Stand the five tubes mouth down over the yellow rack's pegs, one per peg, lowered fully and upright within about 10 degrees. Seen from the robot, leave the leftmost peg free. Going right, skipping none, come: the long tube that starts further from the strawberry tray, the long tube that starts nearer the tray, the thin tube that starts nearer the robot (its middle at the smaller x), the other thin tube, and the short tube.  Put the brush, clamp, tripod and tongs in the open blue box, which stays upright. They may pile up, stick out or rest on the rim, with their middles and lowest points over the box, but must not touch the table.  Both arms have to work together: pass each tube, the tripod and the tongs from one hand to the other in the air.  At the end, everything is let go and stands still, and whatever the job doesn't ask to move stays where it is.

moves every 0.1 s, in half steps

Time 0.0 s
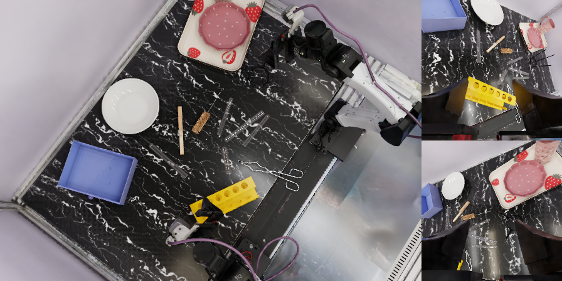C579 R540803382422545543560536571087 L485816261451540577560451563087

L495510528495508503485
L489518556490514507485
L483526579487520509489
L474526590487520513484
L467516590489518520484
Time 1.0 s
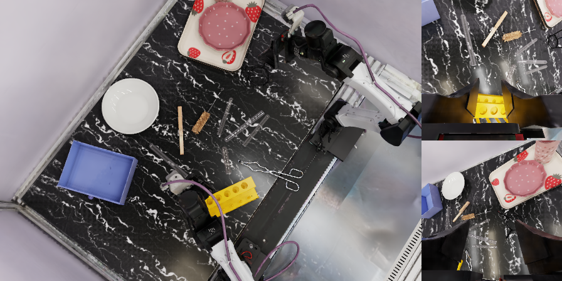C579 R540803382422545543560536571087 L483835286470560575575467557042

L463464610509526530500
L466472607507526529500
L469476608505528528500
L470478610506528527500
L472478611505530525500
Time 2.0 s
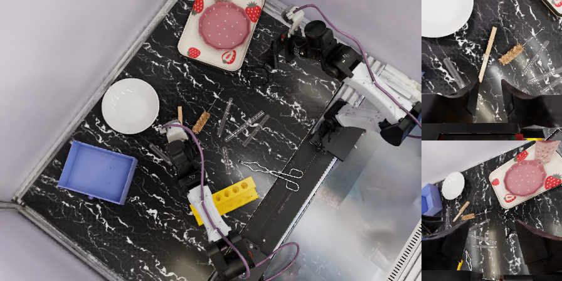C579 R540803382422545543560536571087 L474847319483565574593486534042

L484500605503536519500
L489504594505534518500
L495504581504532517500
L499504563505528514500
L500496558503524512500
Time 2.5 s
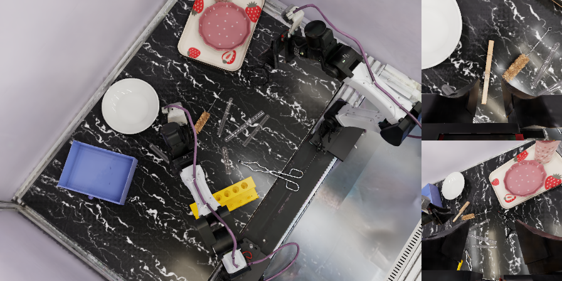C579 R540803382422545543560536571087 L472855332489567573598494520042

L501486545506520508500
L503484539506518508500
L506488530506516505500
L506492527506516505500
L506496527505516504500
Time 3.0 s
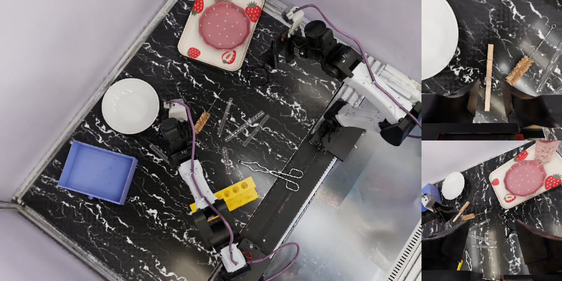C579 R540803382422545543560536571087 L471858335492568573599497514042

L506492530506516505500
L505490533506514505500
L504486531506514505500
L506480530508512504500
L506476527509510503500
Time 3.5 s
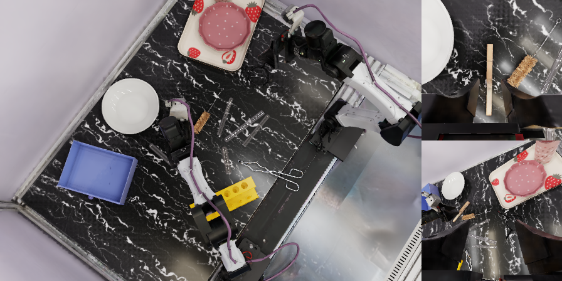C579 R540803382422545543560536571087 L471861336493569572599499510042

L507474524508510502500
L507472524508508502500
L507472524508508502500
L506474523508508502500
L506478520508508502500
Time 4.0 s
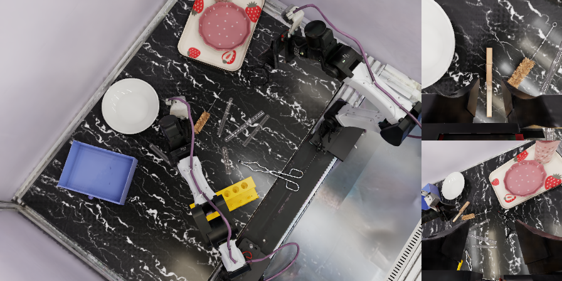C579 R540803382422545543560536571087 L471858338494567574600499508042

L506488513506506501500
L503496505
L499498503
L497498502
L497498502
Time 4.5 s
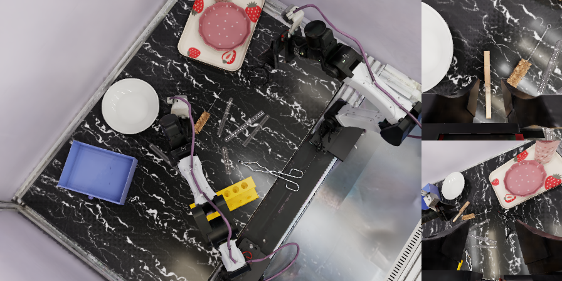C579 R540803382422545543560536571087 L472858339496566575600499506042

L497498502
L497498502
L497498502
hold
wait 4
L491524504
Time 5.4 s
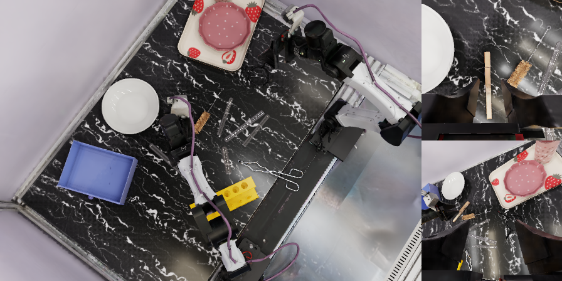C579 R540803382422545543560536571087 L472857339496566575600499506042

L486542507
L480554509500496500500
L485540506
L489528502
L491518501
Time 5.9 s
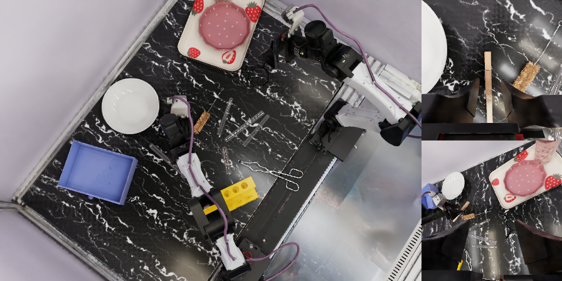C579 R540803382422545543560536571087 L471865342496566575600499506042

L492522498
L494528492
L498536487
L500538483
L502540482
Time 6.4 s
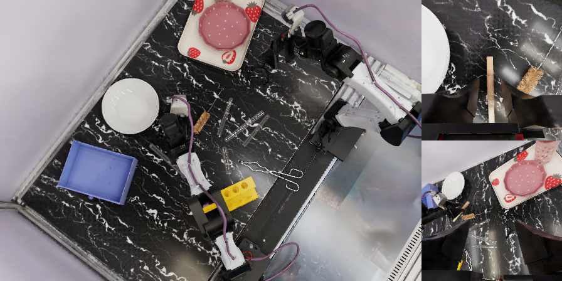C579 R540803382422545543560536571087 L470866343495563577600501506042

L504540481493498497500
L504538481493498497500
L504538481493498497500
L504532481496498498500
L504530481494498499500
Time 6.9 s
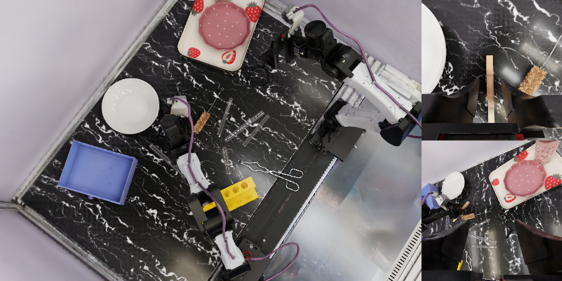C579 R540803382422545543560536571087 L470869343495563577600501506042

L503526479493498497500
L502524482493498497500
L499522481493498497500
L502522482493498497500
L502522482493498497500
L503518486
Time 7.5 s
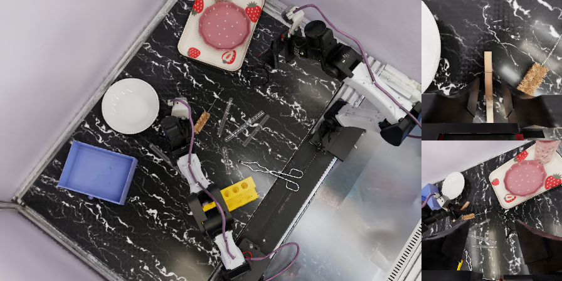C579 R540803382422545543560536571087 L471871342496565576600500506042

L499510491
L498502497
L498502497
L498502497
L498502497
L498502497
L498502497
hold
L498502497
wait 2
L498502497500498500460
L498502497500498500460
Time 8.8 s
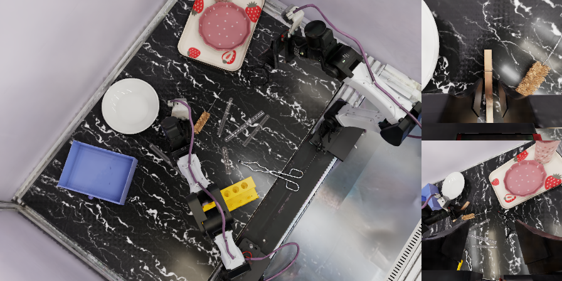C579 R540803382422545543560536571087 L471871341495565576600500506021

L501502497500500500470
L502502499500500500488
L503502498500500500488
L503502498500500500488
L503490498
L503478498
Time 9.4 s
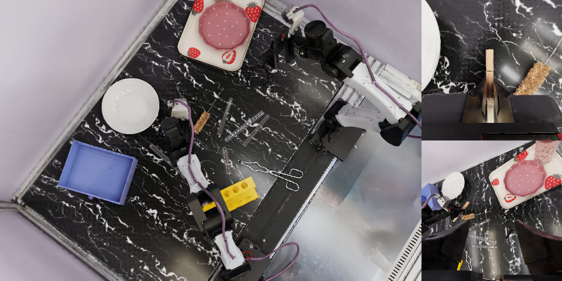C579 R540803382422545543560536571087 L470871341495565576600500507013

L503454498
L503430498
L484392487499490498490
L463354484503482501490
L461358495508482502490
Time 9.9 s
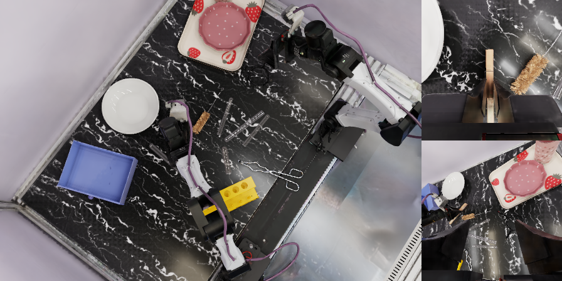C579 R540803382422545543560536571087 L469867337493570571599498511013

L437344492513478505490
L424348481513476505490
L406356465511472505490
L427378475511478505490
L422376471512478504490
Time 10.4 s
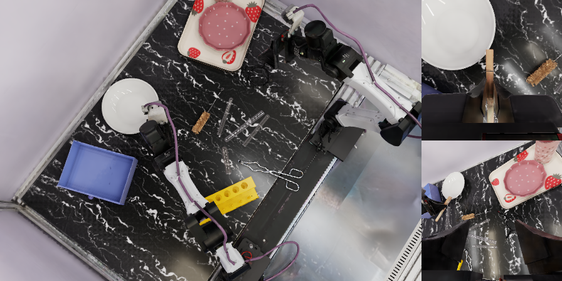C579 R540803382422545543560536571087 L453852329481570569596499528013

L432386474512480504490
L429388473513482505490
L422390471513480508490
L443400480513486508490
L442402482513486508490
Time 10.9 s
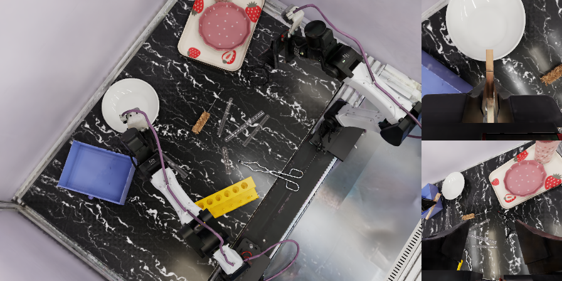C579 R540803382422545543560536571087 L440846321472571565592499540013

L440406483513486508490
L428408476513484508490
L441416484513488508490
L435432479512486507490
L437448478509486506490
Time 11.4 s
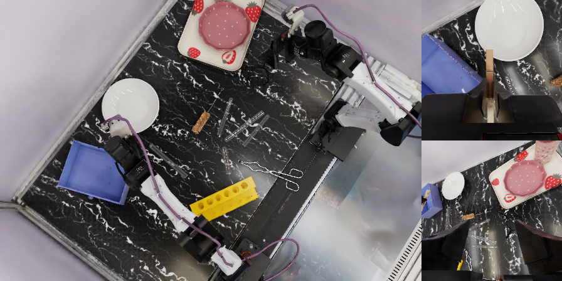C579 R540803382422545543560536571087 L429839315465569563588500548013

L426452473509484506490
L441458487509488506490
L434470482508486504490
L433478480508486504490
L420482475508484504490
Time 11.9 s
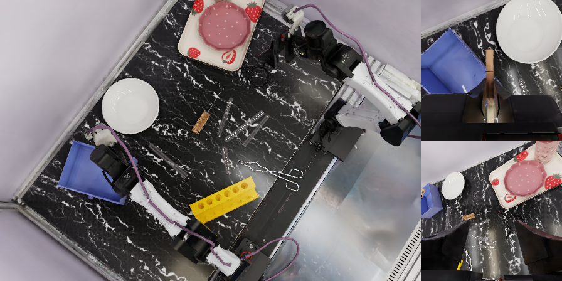C579 R540803382422545543560536571087 L417839308459569559582500557013

L437476485509488506490
L438480487509486506490
L449484493509488506490
L448484499508490509490
L450482505510490510490
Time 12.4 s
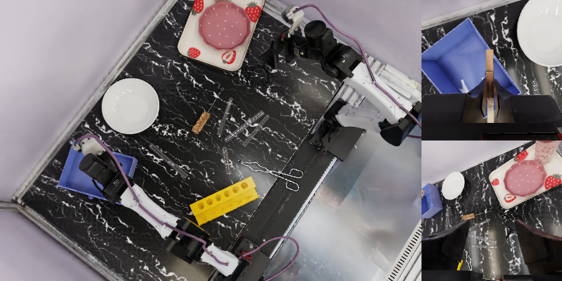C579 R540803382422545543560536571087 L409845301456572554577499564013

L455472509511492512490
L457466512512492514490
L461464517513494515490
L464466522513496515490
L467474520513496513490
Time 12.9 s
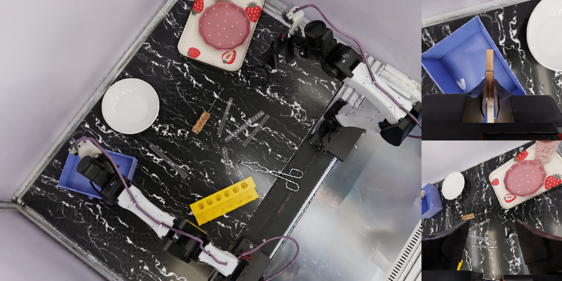C579 R540803382422545543560536571087 L405847299453571552574500567013

L471480517512496511490
L471486515510496510490
L475490512510496510490
L480492513508496509490
L483490514507498507490
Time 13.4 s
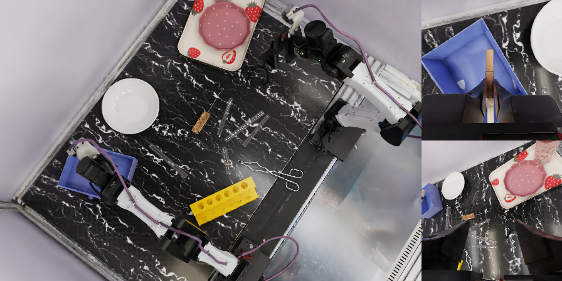C579 R540803382422545543560536571087 L403848299450570551572500569013

L484482516507498507490
L482478517508500509490
L482476517508500509490
L484474518510500508490
L487476516509500506490
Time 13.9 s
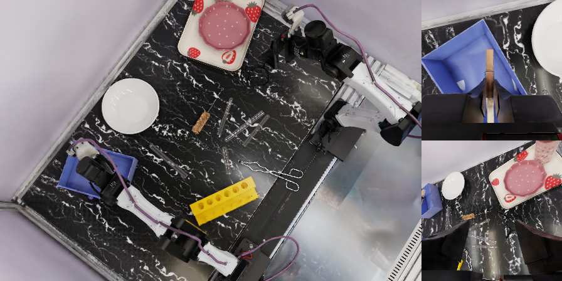C579 R540803382422545543560536571087 L403848299449569552572500570013

L489480512506500505490
L491480511506502505490
L494480509505502504490
L496484508
L499490506
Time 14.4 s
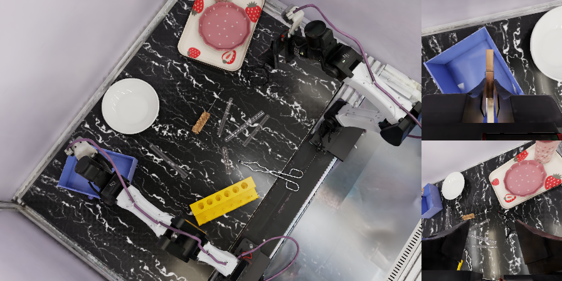C579 R540803382422545543560536571087 L401846301447566553571500570013

L502496503
L503502501
L504504499
L503504498
L503504498
L502502499
L502504499
L502504499
L502502499
L502502499
L497514495
L490522492
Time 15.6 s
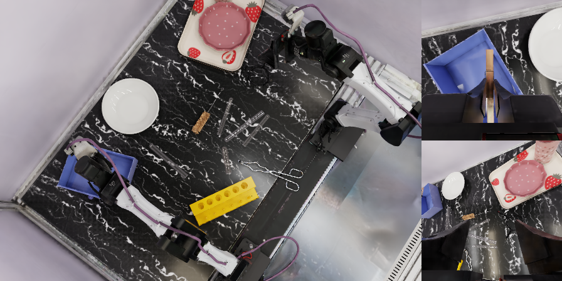C579 R540803382422545543560536571087 L401845301448566554572500570013

L483532490
L478538489
L480548492
L486554497
L494560502
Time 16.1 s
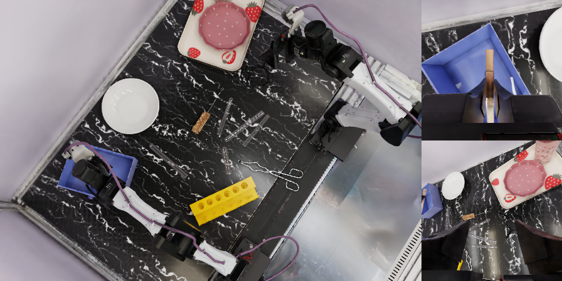C579 R540803382422545543560536571087 L398852299448567553571499571013

L501574502
L503582501
L503584501
L503570501
L501556502
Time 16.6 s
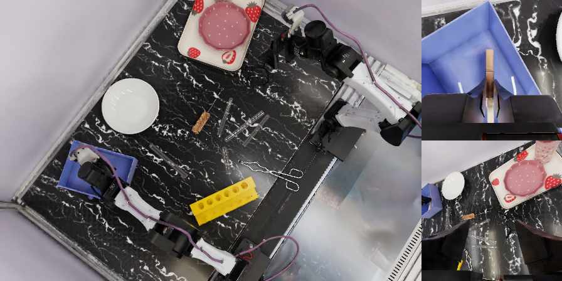C579 R540803382422545543560536571087 L398866299449568553571498571013

L500538500
L500530500
L504522499499502503522
L506522498499502503522
L507520496498502501520
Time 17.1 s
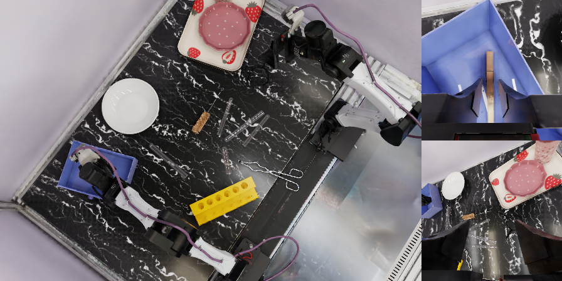C579 R540803382422545543560536571087 L397868300447565554571499571032

L508522494
L508520494
L511522495
L509520496
L510502493
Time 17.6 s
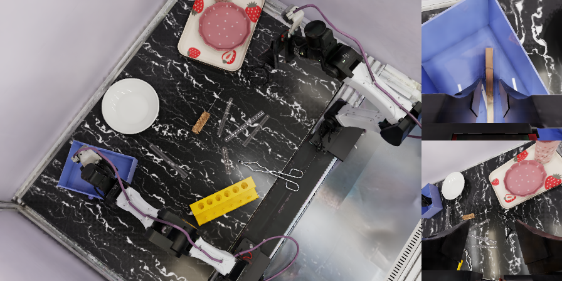C579 R540803382422545543560536571087 L398870299448566554571499570033

L509482492
L516448484
L525414476
L542372469497516499508
L550332471496532501508
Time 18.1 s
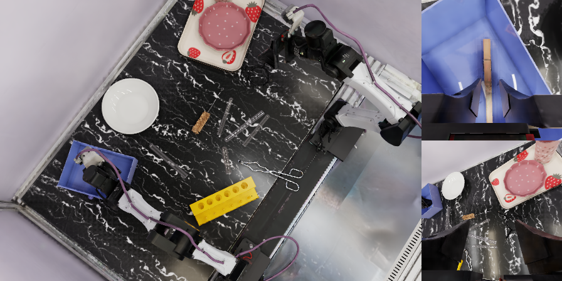C579 R540803382422545543560536571087 L403866296451569554573499568038

L539350479497530502513
L560354493497538502508
L587368504494544499506
L610392512491546494508
L611396521495544496508
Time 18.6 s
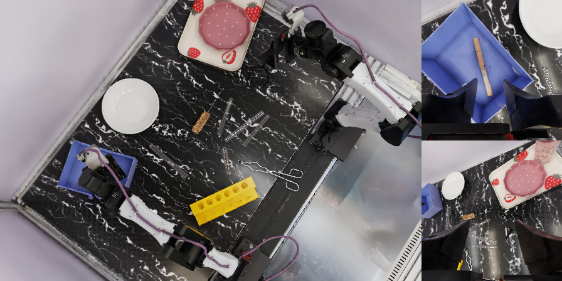C579 R540803382422545543560536571087 L410849294462571560584500554050

L612400533497542499506
L590418529500534500500
L588432530499532498500
L586438531499530498500
L595438537498532501500
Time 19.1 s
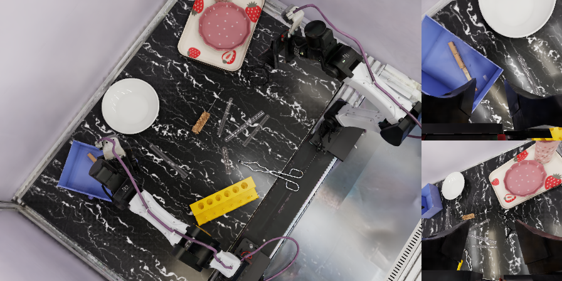C579 R540803382422545543560536571087 L427843300478574564594498534055

L584434535501528502500
L585434536502528503500
L585440536504528502500
L592448539501532502500
L581454534501528502500
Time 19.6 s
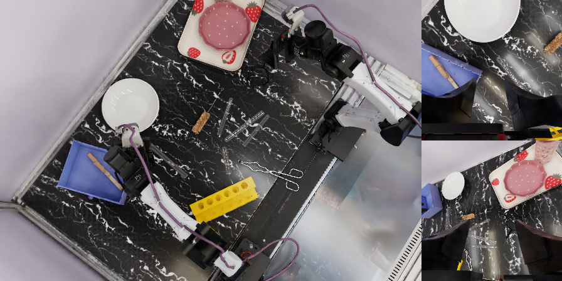C579 R540803382422545543560536571087 L441840309489575566598499518055

L584460535500528500500
L582462536503528501500
L589464541503530501500
L578464537503526501500
L581470537502528499500
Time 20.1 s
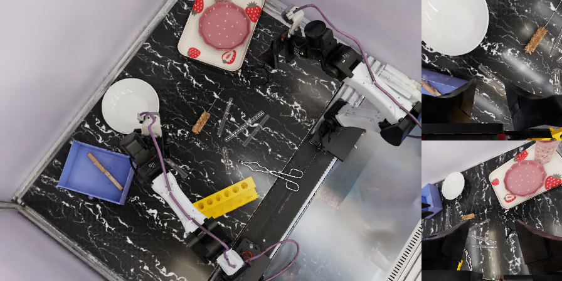C579 R540803382422545543560536571087 L454840317500575566600499501055

L579476538502528499500
L584482545500530500500
L572484538500526500500
L572492543499526498500
L571504544498526497500
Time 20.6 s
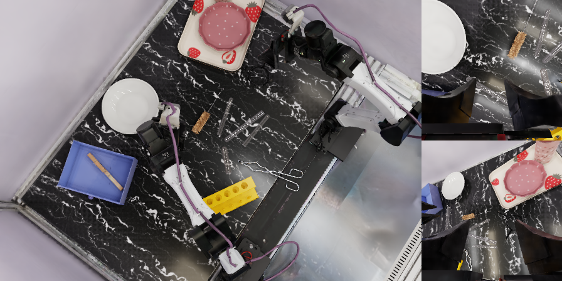C579 R540803382422545543560536571087 L467841324509575565599500486055

L577512549495530496500
L569508540497526495500
L571508541498528497500
L569508540498526497500
L574510549499530498500
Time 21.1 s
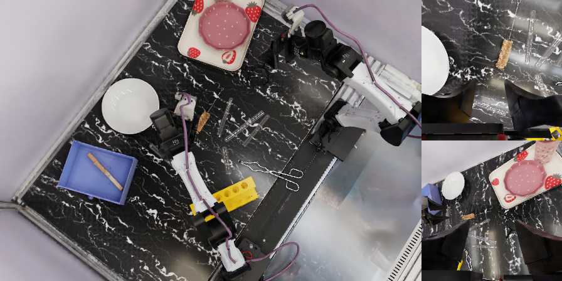C579 R540803382422545543560536571087 L476846332518576562596499473055

L566508540499526498500
L567514534496526498500
L557514531496524498500
L550510534499522498500
L549510530498522497500
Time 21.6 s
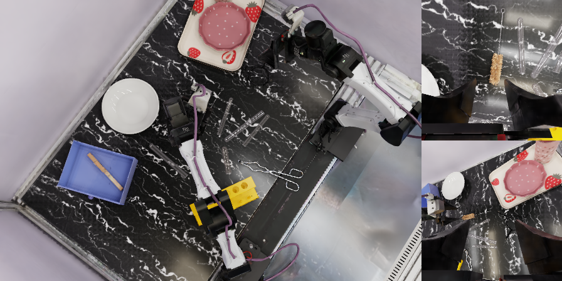C579 R540803382422545543560536571087 L487853341526577558591500458055

L542502515498516497500
L534498511498514497500
L529496507498512497500
L527498508498510497500
L529502507498510497500
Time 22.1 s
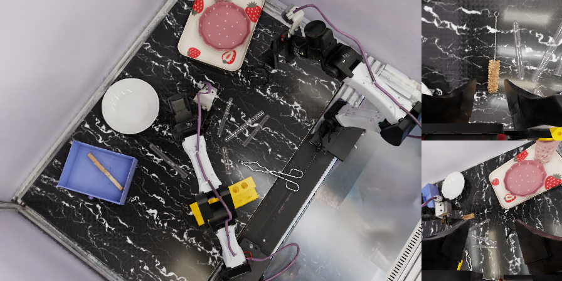C579 R540803382422545543560536571087 L490856343529578556589500454055

L529504504498510497500
L526500506499510496500
L524500508499510496500
L522498507499508496500
L520492508501508497500
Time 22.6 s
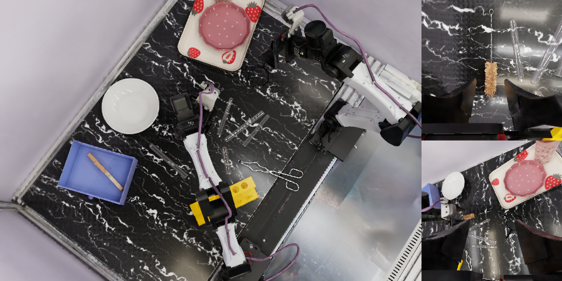C579 R540803382422545543560536571087 L492860344531579553587499451055

L520482508502506496500
L517478508503506498500
L517476508503506498500
L514478507503504498500
L513480505
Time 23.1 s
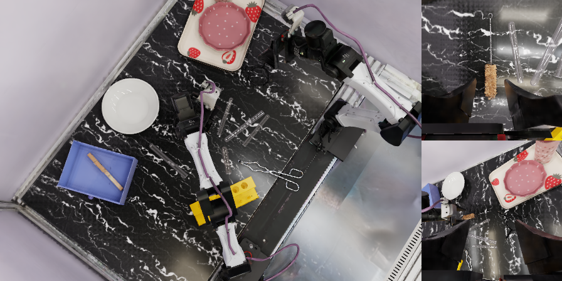C579 R540803382422545543560536571087 L493858345532578554586500449055

L512488499
L507494496
L503498493
L501498494
hold
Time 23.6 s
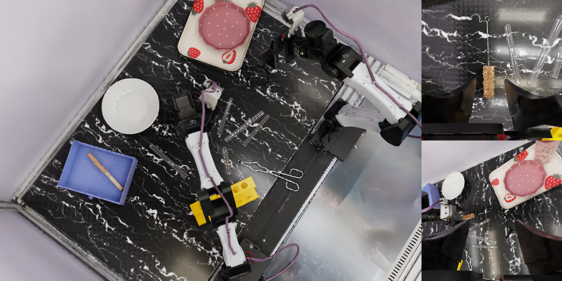C579 R540803382422545543560536571087 L494858345534578553586498448055

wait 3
L496520505
L494538509
L492552513
L492552513
L495562506
L496562501
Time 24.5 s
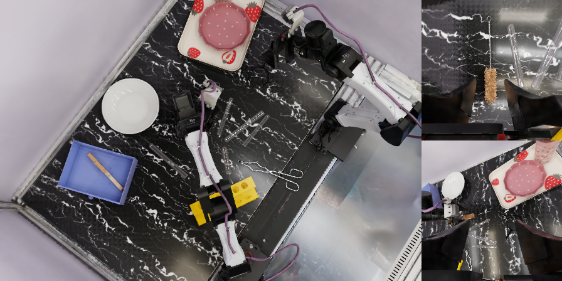C579 R540803382422545543560536571087 L494861346533577554586499448055

L497560499
L496552501
L496550501
L497550499
L498552497
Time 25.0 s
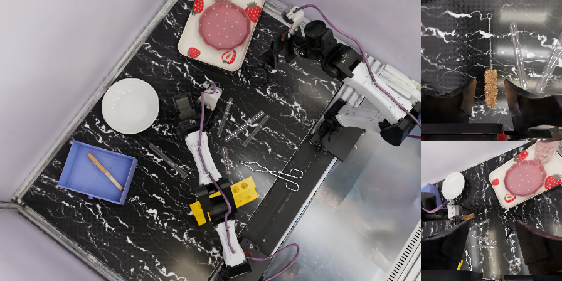C579 R540803382422545543560536571087 L494865347533577554586500448055

L498550497
L499550496
L499550496
L499546496
L499540496
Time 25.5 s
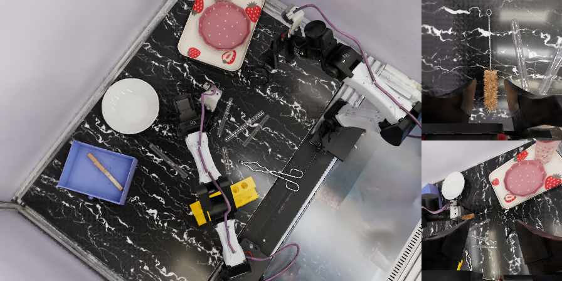C579 R540803382422545543560536571087 L494867346533577554586500448055

L498536497
L499534496
L499534496
L499536496
L499532496
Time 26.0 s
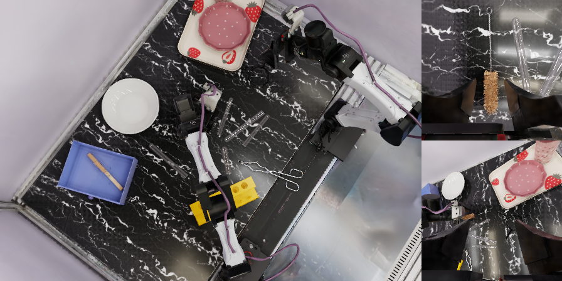C579 R540803382422545543560536571087 L494869347533577555586500448055

L499524496
L499508498
hold
hold
hold
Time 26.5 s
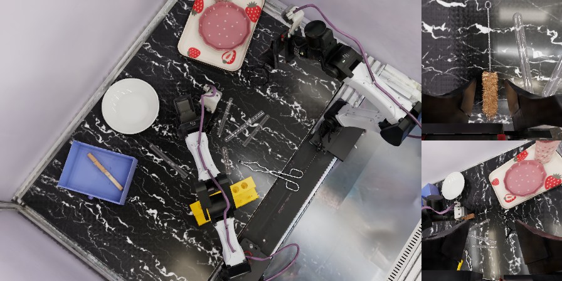C579 R540803382422545543560536571087 L494872346534577554586499448055

hold
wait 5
L499498498501500502460
L499498498501500502460
L499498498498500501460
L501498494497500499479
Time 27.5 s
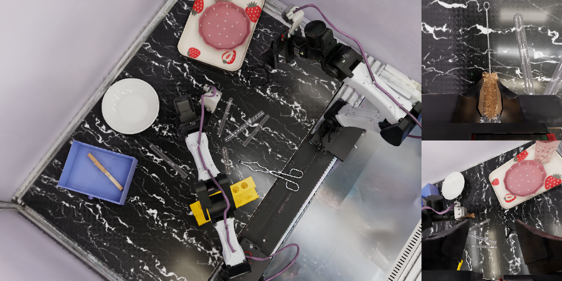C579 R540803382422545543560536571087 L494872346533577554586499448020

L499498496498500501480
L499498496498500501480
R492514474496504493487 L499488496
R482526449492510488487 L499478496
R481532440491510487491 L499474496
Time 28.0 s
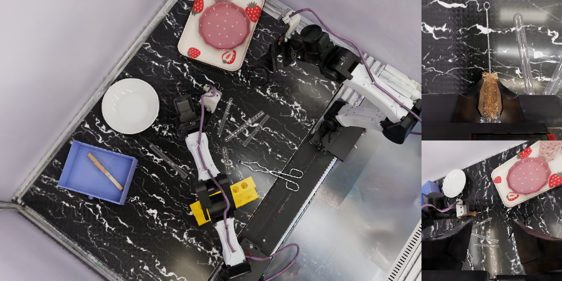C579 R537804377422547541559536572075 L494872346533577554586499448020

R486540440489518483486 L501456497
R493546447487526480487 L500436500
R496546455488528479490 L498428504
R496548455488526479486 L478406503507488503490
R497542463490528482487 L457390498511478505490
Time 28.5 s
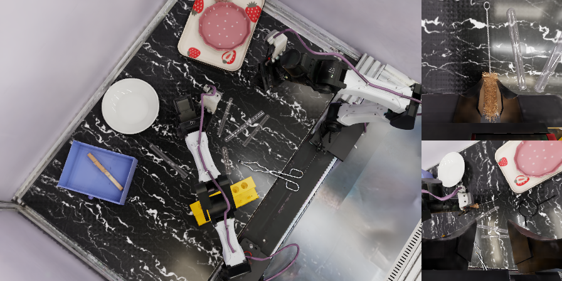C579 R532811365428557540565534568058 L495870343535580549586494449020

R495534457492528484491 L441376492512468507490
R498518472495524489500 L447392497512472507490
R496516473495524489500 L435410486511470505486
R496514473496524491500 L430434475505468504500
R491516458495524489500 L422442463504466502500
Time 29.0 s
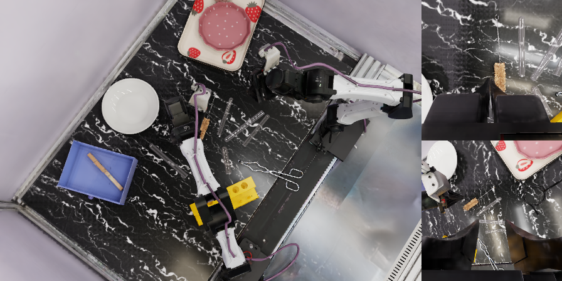C579 R529818355437566542573531560049 L486855340525579557593497464000

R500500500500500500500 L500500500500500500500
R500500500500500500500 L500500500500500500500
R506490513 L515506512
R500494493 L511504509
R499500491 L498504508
